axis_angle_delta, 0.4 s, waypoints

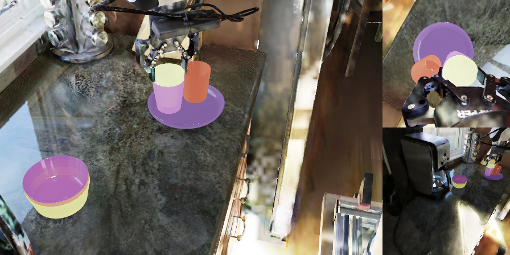R 497 -369 299, 0 0 -100, 75 66 0, 76. Camera 188 518 883, 22 -76 -62, -96 -28 0

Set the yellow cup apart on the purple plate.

position: -0.6 0.1 8.0; rotation: 0.95 -0.30 0.13 0.2; gripper: 3.6
